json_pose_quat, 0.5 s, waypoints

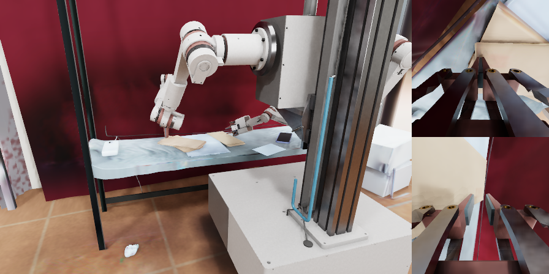R 571 55 46, 85 28 -45, 43 14 89, 21. L 601 418 40, 1 0 -100, -60 -80 0, 0. Camera -807 569 530, 91 -25 -34, -26 -97 0
{"right": {"position": [0.571, 0.055, 0.046], "rotation": [0.307, 0.502, 0.689, 0.424], "gripper": 0.021}, "left": {"position": [0.601, 0.418, 0.040], "rotation": [0.001, 0.948, -0.318, 0.003], "gripper": 0.000}}

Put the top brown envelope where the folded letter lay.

{"right": {"position": [0.570, 0.056, 0.041], "rotation": [0.307, 0.504, 0.687, 0.424], "gripper": 0.023}}
